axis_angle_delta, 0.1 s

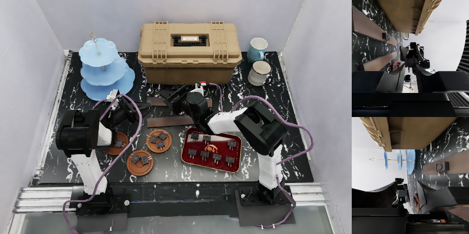R 403 63 117, 81 55 -22, -6 -29 -95, 58. L 354 139 123, 59 -80 -2, 4 1 100, 30. Camera -164 50 946, 49 -3 -87, -5 -100 0

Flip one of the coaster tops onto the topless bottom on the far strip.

right position: -1.0 1.0 1.0; rotation: 0.98 -0.11 0.13 15.1; gripper: 5.9
left position: 0.0 0.0 0.0; rotation: -0.67 -0.74 0.06 0.1; gripper: 1.9
